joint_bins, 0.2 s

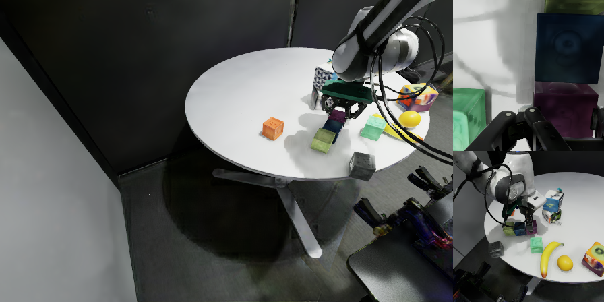R joints 8 31 -10 -125 15 155 46, 549 -35 32, 0 1 -100, 86 51 0, 47. Camera 142 548 542, 66 -25 -71, -43 -90 -8

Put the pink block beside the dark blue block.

128 128 128 128 128 129 127 22
